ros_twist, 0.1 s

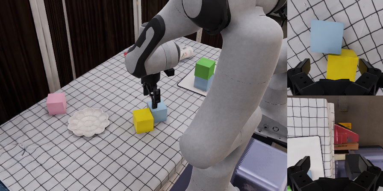R 170 -546 307, 0 0 -100, -100 -2 0, 85. L 377 69 123, 0 0 -100, -88 48 0, 85. Camera -173 759 840, 51 -60 -62, -76 -65 0

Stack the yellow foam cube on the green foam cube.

right_twist: {linear: {x: 0.000, y: 0.000, z: 0.000}, angular: {x: 0.00, y: 0.00, z: 0.00}}
right_gripper: {position: 0.085}
left_twist: {linear: {x: 0.007, y: 0.094, z: -0.032}, angular: {x: -0.01, y: 0.01, z: -0.17}}
left_gripper: {position: 0.085}
